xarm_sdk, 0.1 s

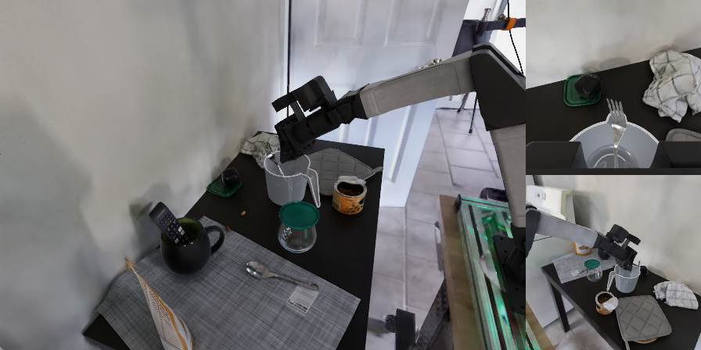R 545 -110 128, 75 -21 -62, -26 -96 0, 20. Camera 317 551 558, 34 -75 -57, -92 -39 -3
arm.set_servo_cartesian([544.7, -109.6, 128.4, 179.6, -51.6, -15.1])
arm.set_gripper_position(224)

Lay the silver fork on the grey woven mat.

arm.set_servo_cartesian([548.1, -111.1, 122.2, 179.6, -51.5, -15.1])
arm.set_gripper_position(233)
